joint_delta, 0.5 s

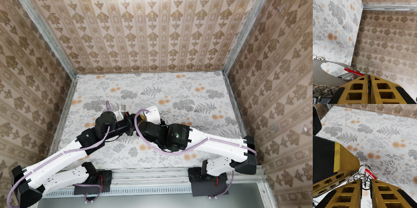R joints 73 77 79 -54 37 43, 184 -10 283, 71 31 -63, 35 -93 -6, 12. L joints -53 55 45 -8 9 -91, 204 20 284, 48 -83 -30, 22 -22 95, 2. Camera -148 -39 973, 53 -1 -85, -3 -100 -1

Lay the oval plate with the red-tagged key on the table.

R501488489520493493501 L500500500500500500498
